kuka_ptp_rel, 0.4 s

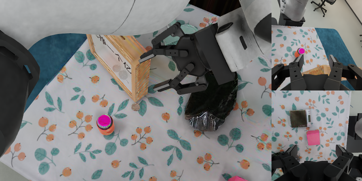R joints -1 -41 -1 -154 1 112 45, 321 -254 299, -2 3 -100, -100 3 3, 85. L joints -4 25 -32 -97 27 66 107, 420 101 262, -47 66 -59, 38 75 54, 55. Camera 171 -4 779, 35 21 -91, 50 -87 -1

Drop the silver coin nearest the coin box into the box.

L: PTP_REL {A1 -2.63, A2 -8.03, A3 -0.26, A4 -17.67, A5 6.80, A6 19.82, A7 -22.99}
L: GRIP(55.3)
